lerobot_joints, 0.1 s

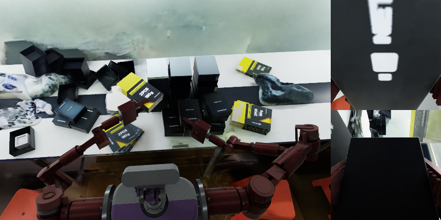R joints -17 33 -22 -110 88 -32 -108, 489 -184 189, 64 76 -1, 2 0 100, 53. L joints 42 62 -34 -112 -37 25 -102, 543 40 319, 53 -85 -4, -9 -11 99, 58. Camera -121 -29 1202, 57 -4 -82, -7 -100 0
{"right_j1.pos": -17.3, "right_j2.pos": 32.8, "right_j3.pos": -22.3, "right_j4.pos": -110.3, "right_j5.pos": 87.9, "right_j6.pos": -31.7, "right_j7.pos": -108.4, "right_grip.pos": 58, "left_j1.pos": 41.5, "left_j2.pos": 62.0, "left_j3.pos": -33.9, "left_j4.pos": -111.7, "left_j5.pos": -36.9, "left_j6.pos": 25.5, "left_j7.pos": -102.4, "left_grip.pos": 63}

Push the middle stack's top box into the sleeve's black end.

{"right_j1.pos": -11.8, "right_j2.pos": 30.4, "right_j3.pos": -23.1, "right_j4.pos": -113.0, "right_j5.pos": 84.2, "right_j6.pos": -27.6, "right_j7.pos": -101.8, "right_grip.pos": 14, "left_j1.pos": 40.8, "left_j2.pos": 61.3, "left_j3.pos": -33.6, "left_j4.pos": -111.8, "left_j5.pos": -38.2, "left_j6.pos": 25.0, "left_j7.pos": -102.0, "left_grip.pos": 60}
